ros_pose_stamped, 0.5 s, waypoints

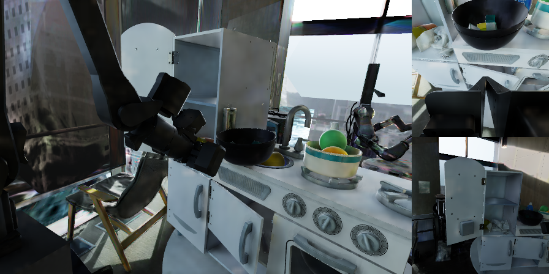R 373 -100 489, 83 -17 -54, -21 -98 -1, 0. Camera -73 -353 674, 85 47 -24, 50 -86 6
pose: {position: {x: 0.3733, y: -0.0997, z: 0.4888}, orientation: {x: 0.871, y: -0.094, z: 0.480, w: 0.047}}
gripper: {position: 0.0000}

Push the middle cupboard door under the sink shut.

pose: {position: {x: 0.3891, y: -0.1457, z: 0.3736}, orientation: {x: 0.849, y: -0.135, z: 0.505, w: 0.074}}
